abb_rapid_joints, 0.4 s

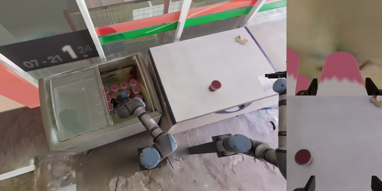R joints -115 -69 -107 -67 104 -24, 378 -554 971, 50 3 -86, 4 -100 -2, 87. L joints -64 -198 -45 -16 129 106, 630 648 63, -15 62 -77, -97 -24 0, 79. Camera 3 350 1839, 38 -6 -92, -15 -99 0
T_ROB_R: MoveAbsJ [-115.0,-69.2,-107.0,-66.7,104.2,-23.7], vmax, fine, tool0;
T_ROB_R: g_MoveTo 87.1;
T_ROB_L: MoveAbsJ [-64.1,-197.8,-45.2,-16.4,128.6,105.6], vmax, fine, tool0;
T_ROB_L: g_MoveTo 78.9;

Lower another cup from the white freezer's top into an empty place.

T_ROB_R: g_MoveTo 87.2;
T_ROB_L: MoveAbsJ [-64.3,-199.1,-43.0,-17.6,129.2,104.8], vmax, fine, tool0;
T_ROB_L: g_MoveTo 39.5;
